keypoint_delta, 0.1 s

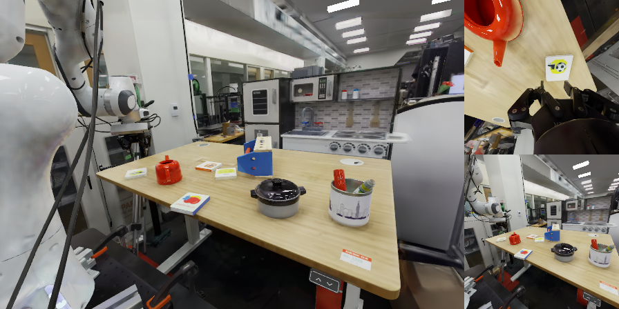R -455 229 897, -10 97 24, -96 -3 -27, 56. Camera 331, -2 28 96, 100 8 0

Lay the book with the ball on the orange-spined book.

R449533546496497507507501501
